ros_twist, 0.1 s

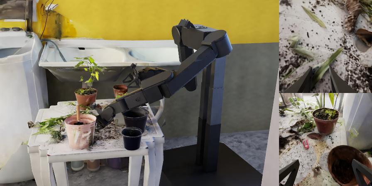R 377 -239 130, 93 -2 -38, -2 -100 1, 99. L 651 88 13, 46 -42 -78, -67 -74 0, 32. Camera 978 1692 805, -32 -88 -34, -94 34 0

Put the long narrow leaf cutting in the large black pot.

right_twist: {linear: {x: 0.000, y: 0.000, z: 0.000}, angular: {x: 0.00, y: 0.00, z: 0.00}}
right_gripper: {position: 0.099}
left_twist: {linear: {x: 0.000, y: 0.000, z: 0.000}, angular: {x: -0.05, y: -0.01, z: 0.00}}
left_gripper: {position: 0.022}
